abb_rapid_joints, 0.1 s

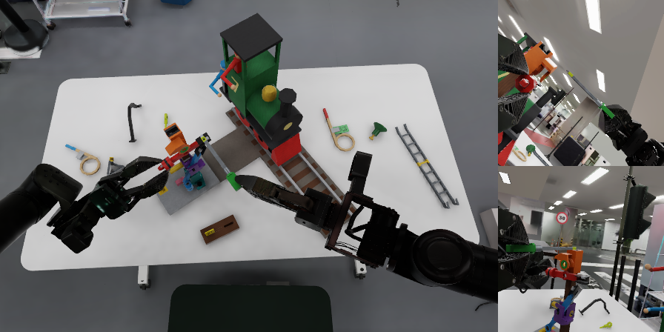R joints -57 -73 90 -135 -138 -4 12, 366 10 294, 42 90 -8, 10 -14 -99, 9. L joints -60 46 -103 -45 -38 -83 76, 430 184 214, 40 -86 31, -51 -49 -70, 23. Camera 161 -12 856, 39 1 -92, 0 -100 -1
T_ROB_R: MoveAbsJ [-57.1,-72.6,89.5,-134.8,-137.6,-4.4,11.8], vmax, fine, tool0;
T_ROB_R: g_MoveTo 9.0;
T_ROB_L: MoveAbsJ [-59.5,46.2,-102.5,-44.8,-38.1,-82.9,76.1], vmax, fine, tool0;
T_ROB_L: g_MoveTo 22.9;

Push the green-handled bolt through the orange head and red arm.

T_ROB_R: MoveAbsJ [-52.7,-69.3,91.4,-133.6,-136.4,-7.2,15.3], vmax, fine, tool0;
T_ROB_R: g_MoveTo 0.0;
T_ROB_L: g_MoveTo 0.0;
